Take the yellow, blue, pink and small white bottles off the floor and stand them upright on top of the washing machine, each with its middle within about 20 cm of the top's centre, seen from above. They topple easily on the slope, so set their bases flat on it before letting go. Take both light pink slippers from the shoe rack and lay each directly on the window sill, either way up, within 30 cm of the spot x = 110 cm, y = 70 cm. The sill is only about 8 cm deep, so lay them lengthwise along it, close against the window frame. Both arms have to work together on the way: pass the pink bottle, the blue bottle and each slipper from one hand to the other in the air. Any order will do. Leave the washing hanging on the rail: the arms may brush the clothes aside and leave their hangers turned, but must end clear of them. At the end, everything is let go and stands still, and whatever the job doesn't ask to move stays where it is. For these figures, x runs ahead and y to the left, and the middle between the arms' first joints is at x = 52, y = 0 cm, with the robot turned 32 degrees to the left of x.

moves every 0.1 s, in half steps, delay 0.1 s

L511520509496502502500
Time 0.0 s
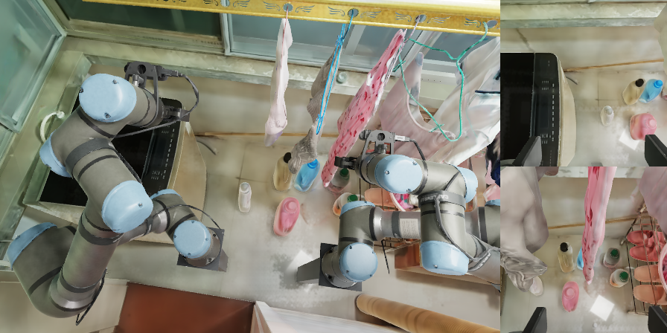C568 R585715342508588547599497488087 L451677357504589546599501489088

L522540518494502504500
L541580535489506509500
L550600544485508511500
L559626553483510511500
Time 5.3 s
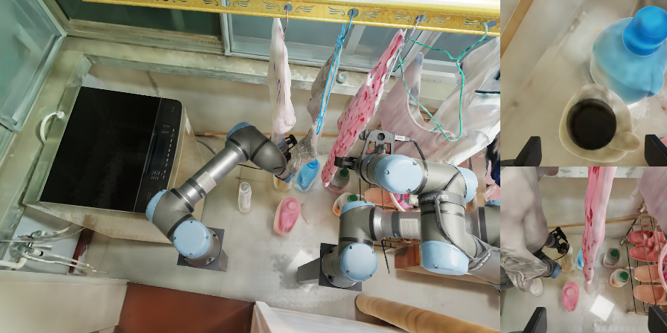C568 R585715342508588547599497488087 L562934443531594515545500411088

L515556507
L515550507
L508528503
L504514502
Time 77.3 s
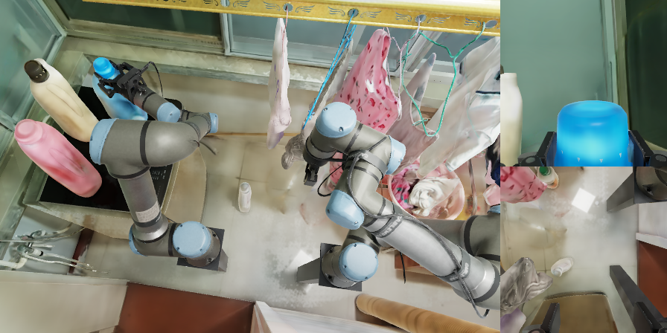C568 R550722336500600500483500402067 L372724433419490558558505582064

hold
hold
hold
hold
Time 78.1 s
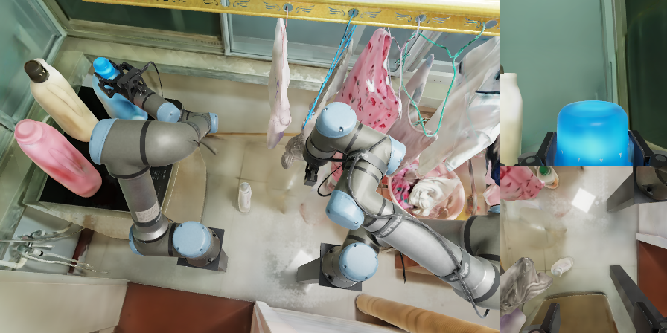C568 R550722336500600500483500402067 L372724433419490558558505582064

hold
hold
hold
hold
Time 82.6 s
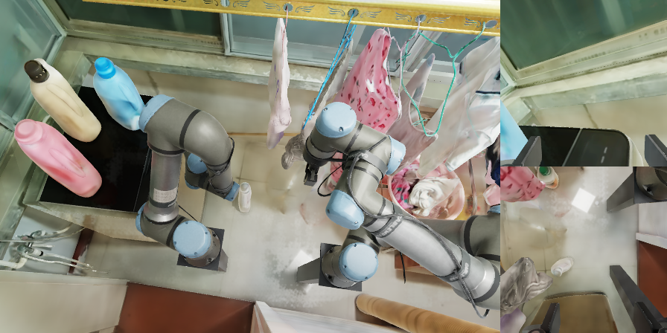C568 R550722336500600500483500402067 L427777425460525588587539529088

L593644488460536501500
L589644487460534499500
L585648481460534499500
L581648479458532499500
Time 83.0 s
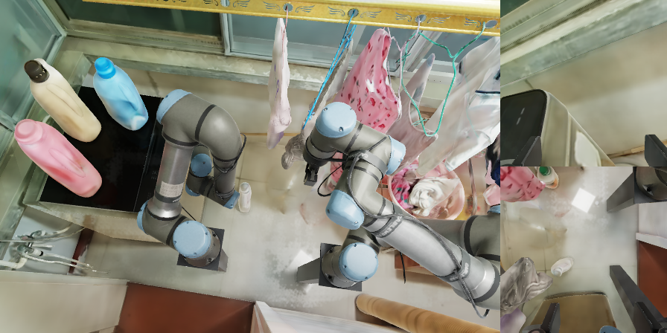C568 R550722336500600500483500402067 L446806423482550585590542494088

L574652474458530499500
L570652472460530497500
L564654469460528497500
L559654467460528497500
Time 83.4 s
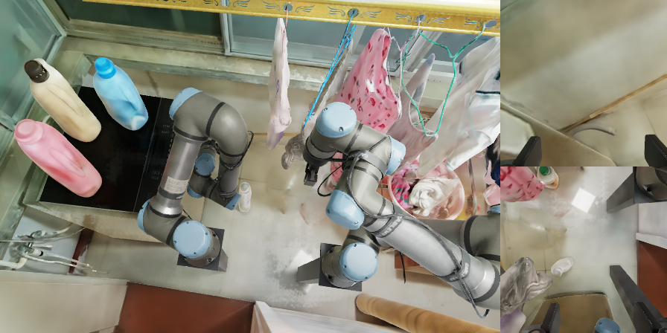C568 R550722336500600500483500402067 L458829419496568573588538470088

L555656465460528497500
L555656463462528497500
L553656461464526497500
L553656457466526497500
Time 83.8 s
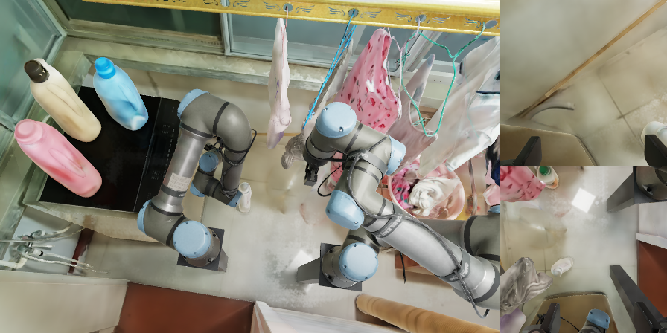C568 R550722336500600500483500402067 L470861412510585551580524444088

L550656456466526499500
L550654456466526499500
L551654458470524500500
L552654455472522500500
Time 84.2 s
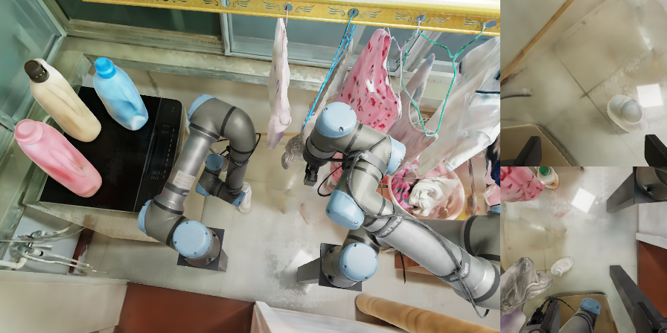C568 R550722336500600500483500402067 L479888405518594530570510429088

L554654455476520506500
L557652457479520508500
L553644467485516509500
L546636474489512511500
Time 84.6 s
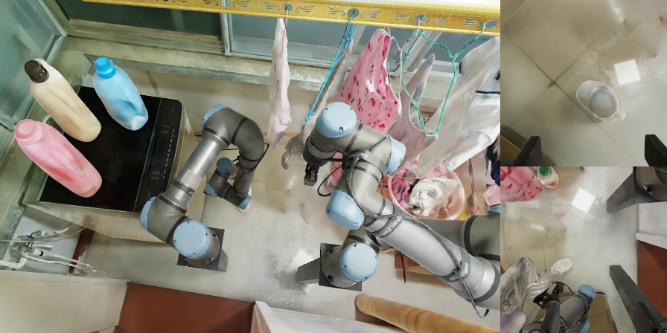C568 R550722336500600500483500402067 L488912398518597515561501421088

L529604488495506506500
L516580497
L504538502
L502518500
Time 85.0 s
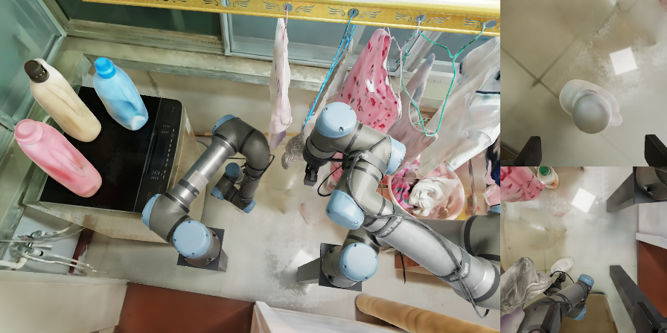C568 R550722336500600500483500402067 L494933396515598510556500417088

hold
hold
hold
hold
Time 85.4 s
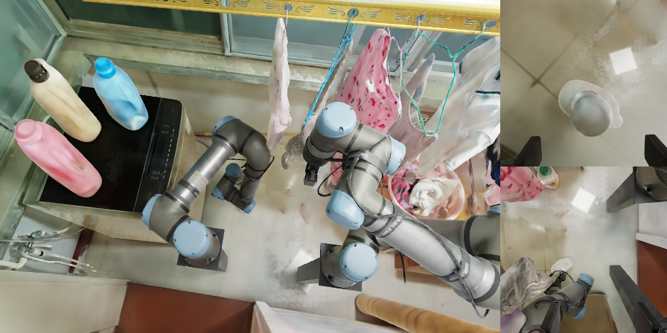C568 R550722336500600500483500402067 L494934396515598510556500417088

hold
hold
hold
hold
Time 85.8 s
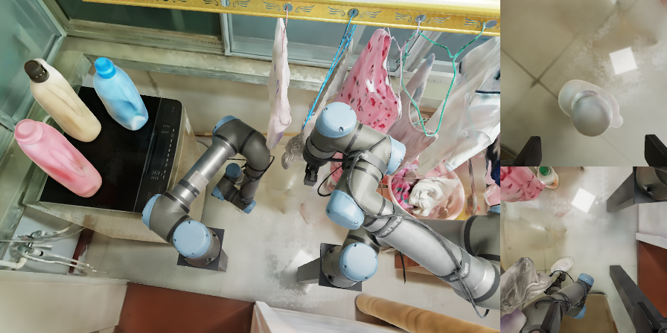C568 R550722336500600500483500402067 L494934396515598510556500417088

hold
hold
L500522500
L502544500
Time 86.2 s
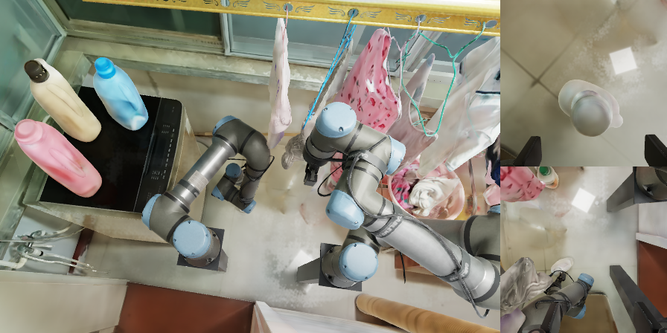C568 R550722336500600500483500402067 L494935396515598510556500417088

L504568500
L506572501500502502500
L508570503
L508560505
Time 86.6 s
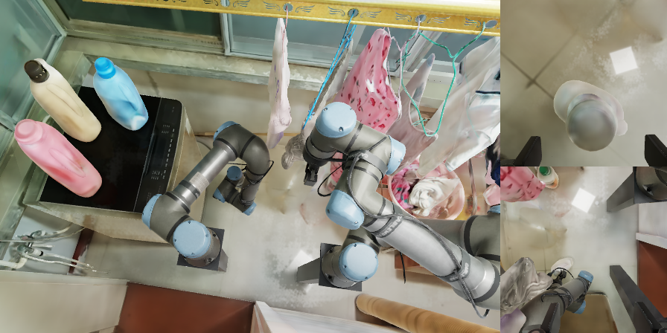C568 R550722336500600500483500402067 L495946396514598510556500417088

L506550503
L504544504
L502526502
L502512502
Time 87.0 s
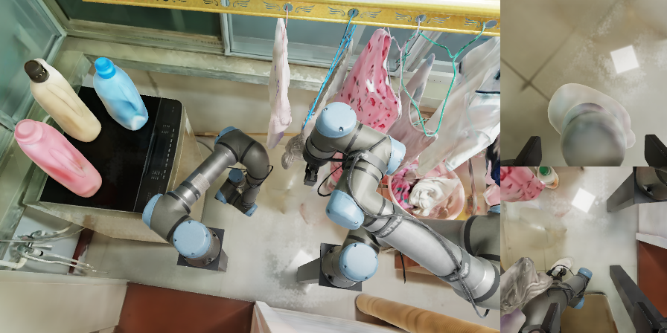C568 R550722336500600500483500402067 L496955397514599510556500417088

L500500500500500500460
L500498500500500500460
L500498500500500500460
L500498500500500500460
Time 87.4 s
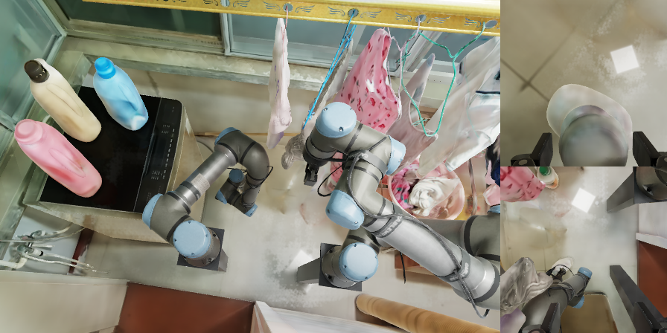C568 R550722336500600500483500402067 L497956397514599510556500417071

L500498502500500500460
L500498502500500500460
L500498502500500500460
hold
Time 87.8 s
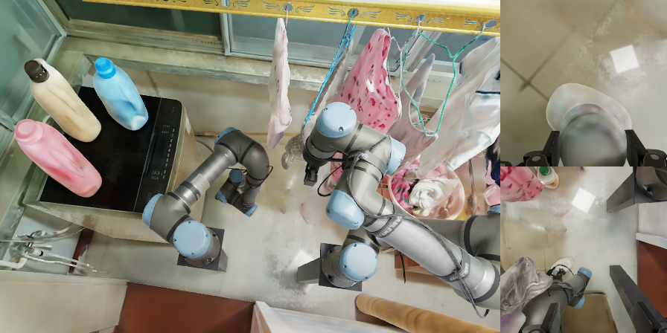C568 R550722336500600500483500402067 L496956397514599509556500417058

hold
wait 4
R502526496497504488500 L496484500
R503552492494508478500 L490468501
R507598483493516458500 L461460495
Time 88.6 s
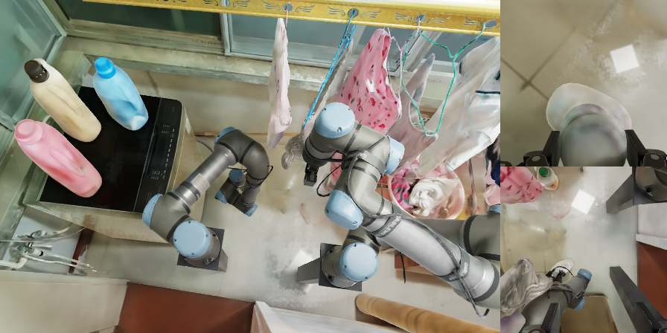C568 R550723336501600500482500402067 L496955397514599509556500417058

R510620477492520451500 L437464491
R514642475495524440500 L417466487
R518644474497524438500 L419462489
R522648476503522436500 L423444492498498500490
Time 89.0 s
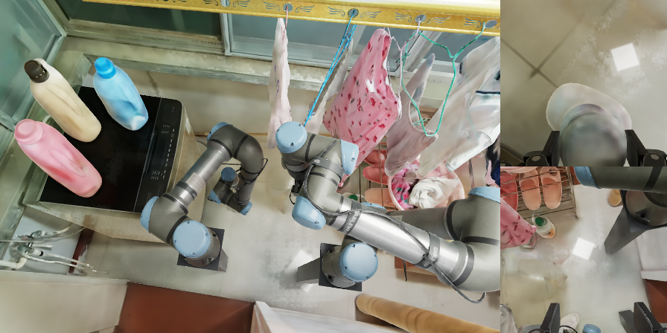C568 R552746332534594492469503405067 L485947395514599509556500417058

R524648476505520437500 L426428498
R530650479509518437500 L435392511494494500490
R535652483511518439500 L441368519490494503490
R544656492515518439500 L456346528488492503490
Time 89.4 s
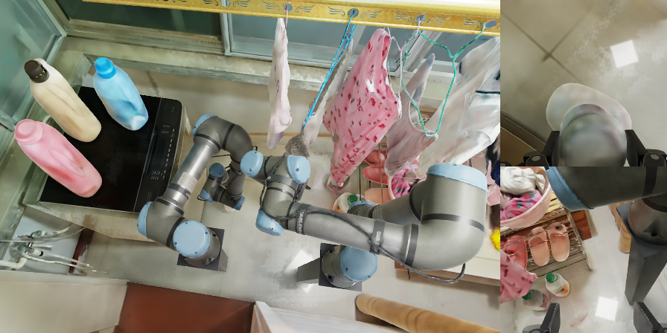C568 R557773328566574488462520410067 L472933395513599507558498418058

R546656500517516442500 L464342529488492501490
R553656510520512446500 L474342530490490499490
R555652515522510450500 L476340530492490499490
R562652521524506452500 L480340528494490500490
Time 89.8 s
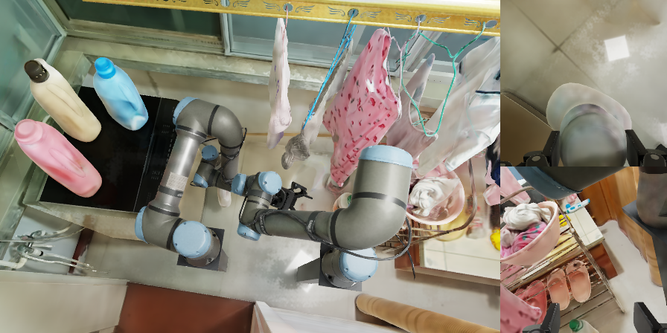C568 R565801328587548488465543417067 L465904400512599500562493422058

R562650525524506454500 L480338528496490500490
R566648527525502458500 L484338525496488498490
R566648527527502462500 L484338525498488498490
R568648526527498464500 L486338523498488498490
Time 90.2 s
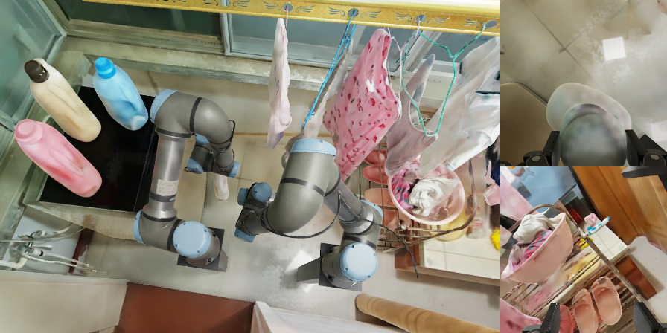C568 R577828333597523491477564426067 L462875405513599498567490426058

R568648526527496466500 L486338521500488498490
R570646524527492468500 L485338517500488498490
R572646522530492471500 L485338513500488498490
R574648518530488473500 L485338511500488498490
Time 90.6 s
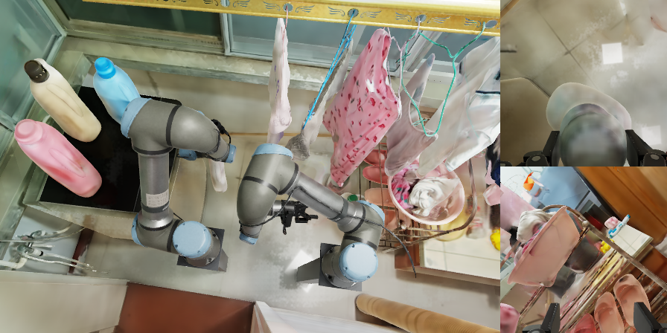C568 R589855337600504496495579438067 L459846408514599498572489432058

R574648518530486475500 L485336511502488496490
R575646514528482478500 L483336507504486496490
R577646514530480479500 L482336505504486496490
R584642515531484485500 L480336500504486496490
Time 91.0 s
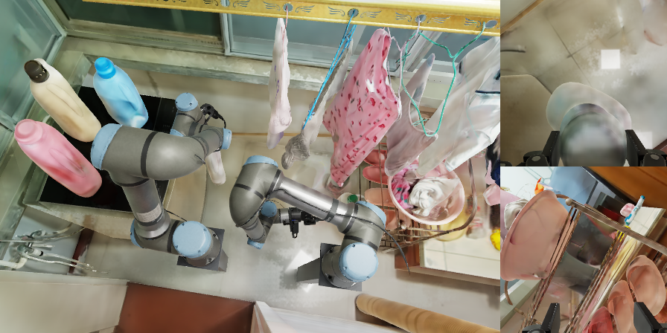C568 R600878340599490503510587452067 L457821409516599499576488436058

R588640521533488489500 L480336498504486496490
R597630530534502501500 L477336492504484496490
R604624540537510509500 L477338492504484496490
R616608549540524519500 L473338486503484494490
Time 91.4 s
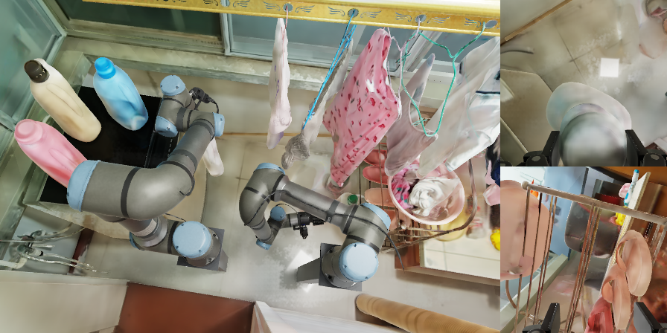C568 R618906345598483506518595475067 L452788408518598503582487444058

R625596554542530521500 L470338482505484494490
R630568543534532519500 L464340477505482494490
R631548531527528516500 L460342475505482494490
R605520507513516509500 L446348472503480492490
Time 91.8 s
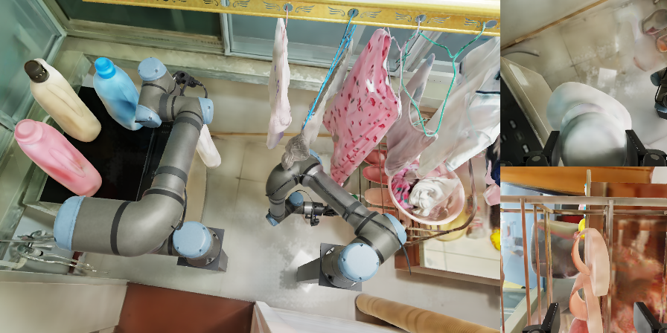C568 R641922353599496486504600495067 L446759404521597508587485453058

R576508500506506505500 L437352469503478492490
R536498495 L417366465504478498490
R516500499 L403376464504478504490
L381394464503480512490
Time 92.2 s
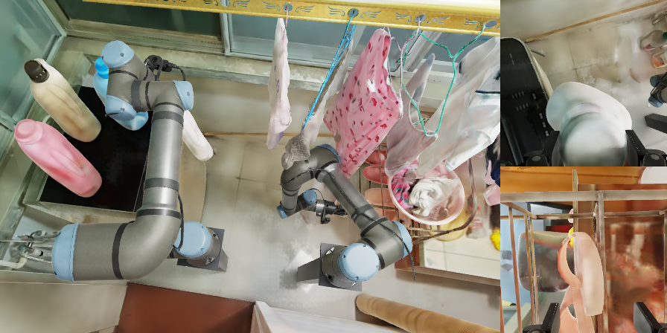C568 R653924353598500481500600499067 L436736399524596512591482463058

L371406465503480514490
L358424464503480518490
L355434464503480518490
L348450462502480522490
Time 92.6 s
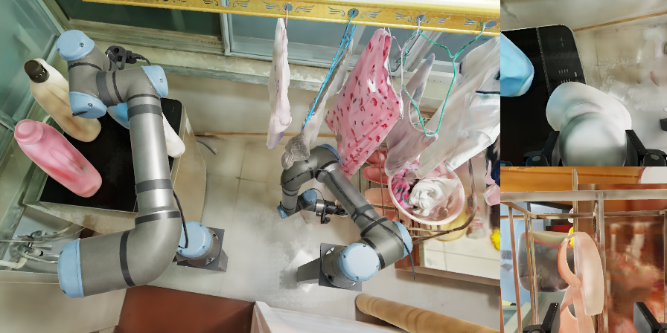C568 R653924353598500481500600499067 L411717391512598517597492476058

L344458463500480522490
L349482464500482522490
L353498466500484520490
L392530477499490514490
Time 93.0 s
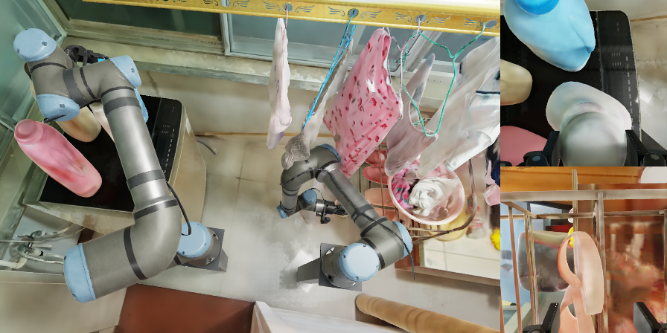C568 R653924353598500481500600499067 L383711385497598518599505488058

L425550486499492510490
L472562498
L490560501
L502536502
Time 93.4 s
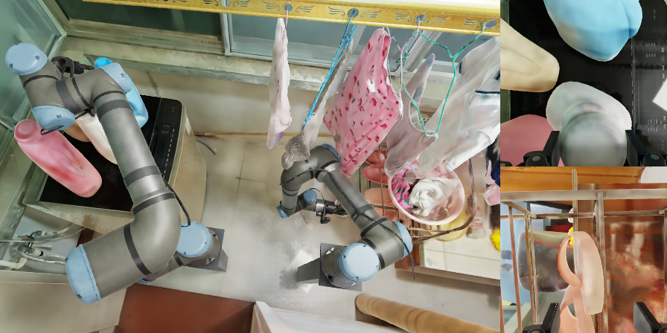C568 R653924353598500481500600499067 L371718382490598518599511492058

L500514502
hold
hold
hold
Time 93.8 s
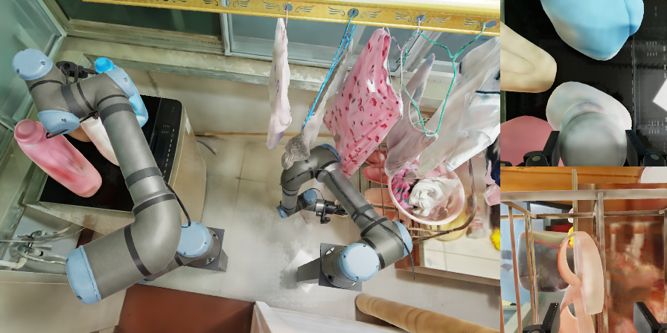C568 R653924353598500481500600499067 L371722382491598518599511492058

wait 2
L500502500
L500504500
L500506500
L500508498
L500508498
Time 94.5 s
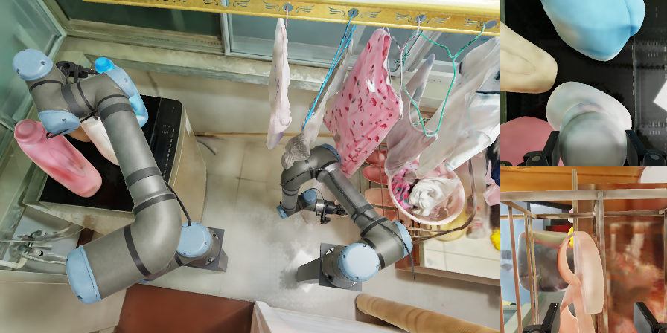C568 R653924353598500481500600499067 L371723382490598518599511492058

L500508498
L500506498
L500506498
L500506498
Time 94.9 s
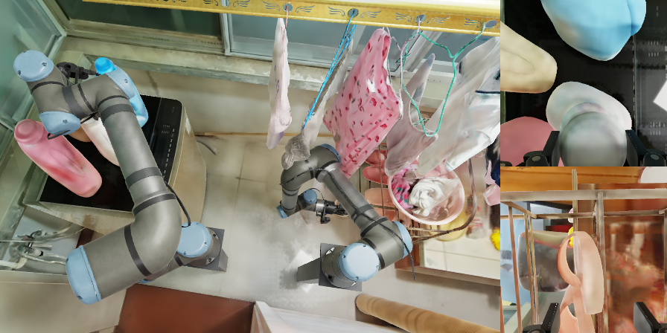C568 R653924353598500481500600499067 L371724382490598518599511492058

L500506498
L500508498
L500506498
L502506500
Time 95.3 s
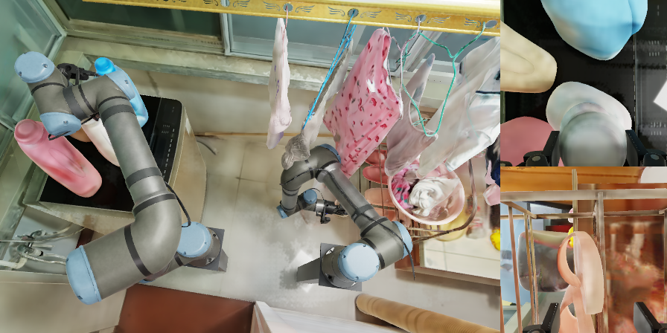C568 R653924353598500481500600499067 L371725382490598518599511492058

L502506500
L500508500
L500506498
L500506498
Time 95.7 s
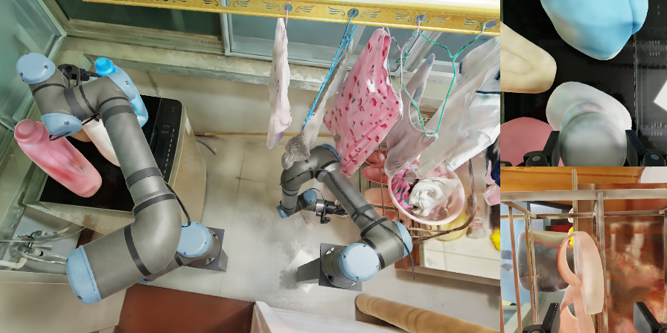C568 R653924353598500481500600499067 L371726382490598518599511492058

L502506498
L500506500
L500504500
L500506500
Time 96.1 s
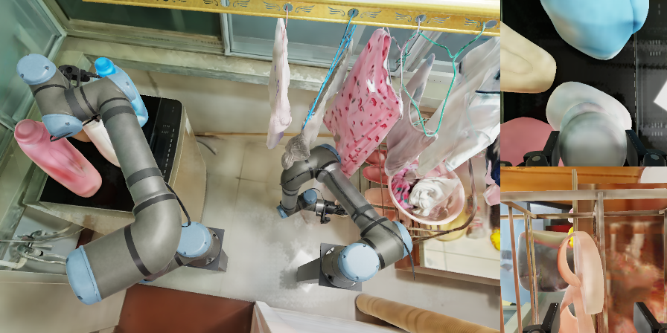C568 R653924353598500481500600499067 L371726382490598518599511492058

L500506498
L500508498
L500506498
L502508500
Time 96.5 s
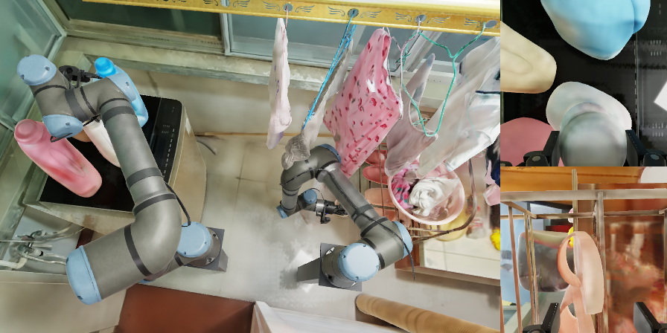C568 R653924353598500481500600499067 L370727382490598518599511492058

L500500500
hold
L500498500
hold
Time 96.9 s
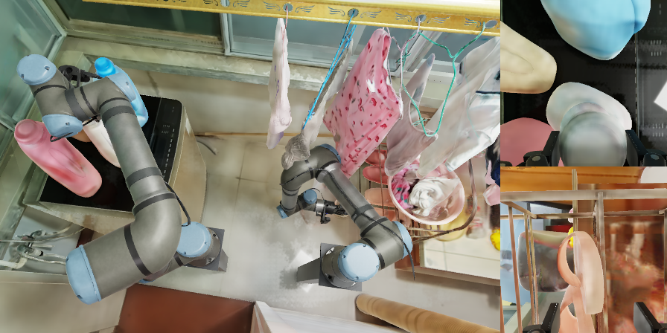C568 R653924353598500481500600499067 L370727382490598518599511492058

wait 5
R518498495
R537498489
R557498485
R561500485
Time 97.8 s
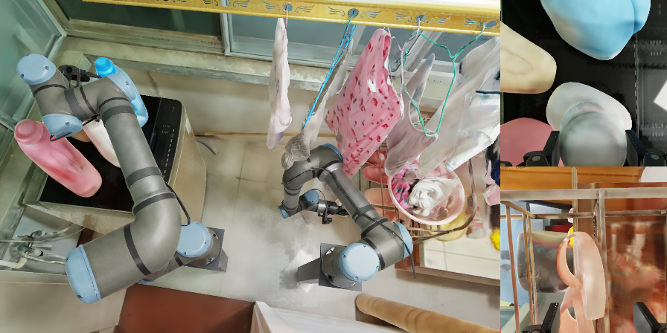C568 R657923352598500481500600500067 L370727382490598518599511492058

R555500485
R549500486
R539500487
R537500487
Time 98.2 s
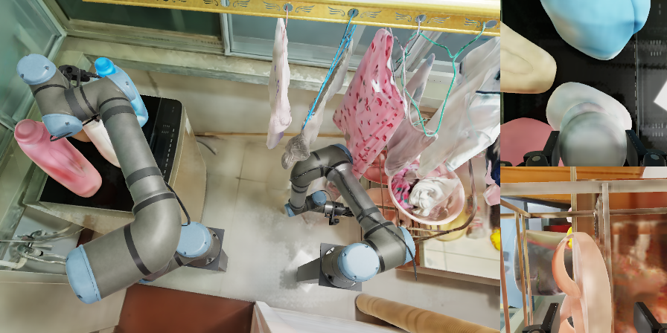C568 R666923351598500481500600500067 L370727382490598518599511492058

R523500490
R513500493
R503502494500500498460
R501502494500500498460
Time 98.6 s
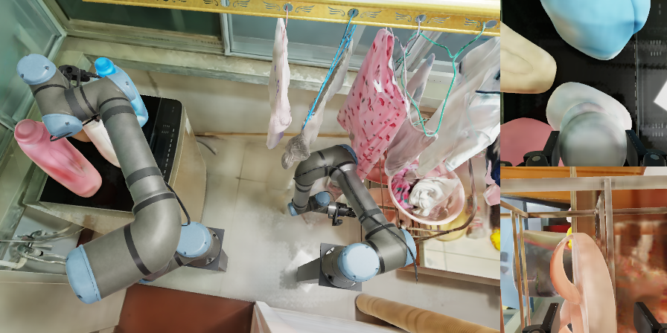C568 R670923350598500481500600500067 L370727382490598518599511492058

R502502496500500500460
R500500498500500500460
R500498498500500500469
R498498502500500500475
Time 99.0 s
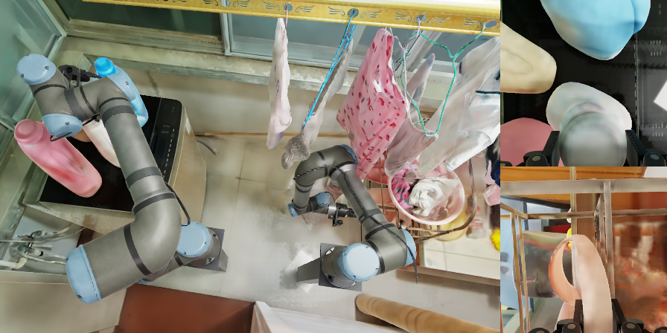C568 R670923349598500481500600500025 L370727382490598518599511492058

R500500500500500500475
R500500500500500500475
hold
hold
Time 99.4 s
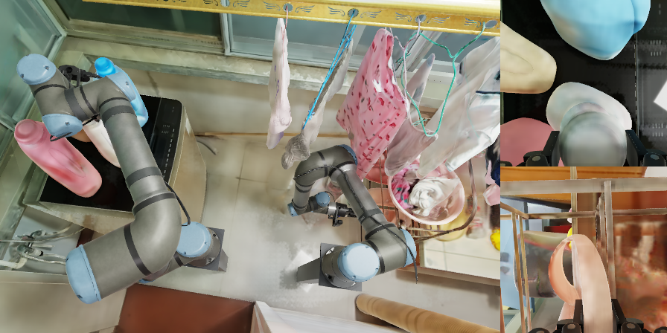C568 R670923349598500481500600500025 L370727382490598518599511492058

hold
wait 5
R498480500 L500500500502500500530
R496460498 L500500500502500500530
R470454500 L500500500500500500530
